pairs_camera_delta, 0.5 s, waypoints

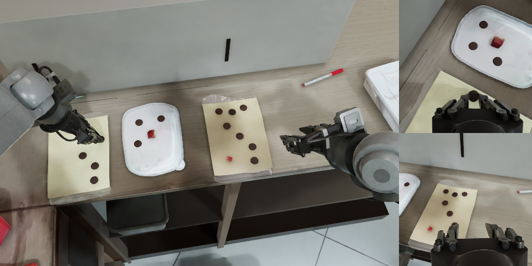R 219 2 869, -26 -14 96, 92 -35 20, 53. L -271 14 992, 27 29 92, 59 70 -40, 20. Camera 916, 0 -48 -88

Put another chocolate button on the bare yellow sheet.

R: position x=+0 y=+0 z=+0 grip=+1 | L: position x=-69 y=+1 z=-2 rotation rx=+0.4 ry=-1.5 rz=-2.4 grip=-10
